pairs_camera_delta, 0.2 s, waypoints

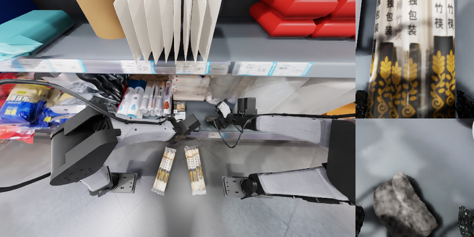R 231 -3 613, -45 -6 89, 72 -61 33, 93. L 5 48 606, 0 -9 100, 100 3 0, 84. Camera 740, 0 -50 -87

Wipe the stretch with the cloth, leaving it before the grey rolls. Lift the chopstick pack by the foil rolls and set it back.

R: position x=-5 y=+2 z=+9 rotation rx=-0.4 ry=-2.5 rz=-0.4 grip=+1 | L: position x=+0 y=+4 z=+4 rotation rx=-0.8 ry=+0.6 rz=+0.6 grip=+1
